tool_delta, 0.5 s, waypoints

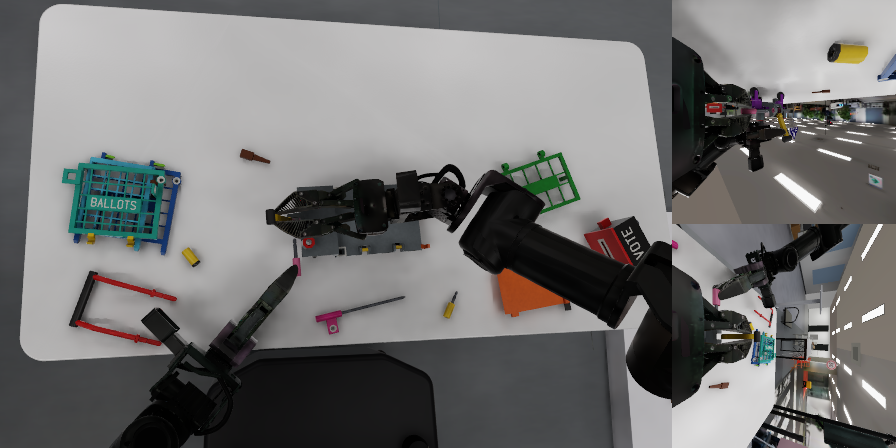R 42 730 127, -97 23 -9, -10 0 100, 10. L 69 779 46, 64 -1 77, 0 -100 -1, 12. Camera 843, 17 97 16, 98 -18 0

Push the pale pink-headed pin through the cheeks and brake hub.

R487500496500500500490 L500500500500500500488
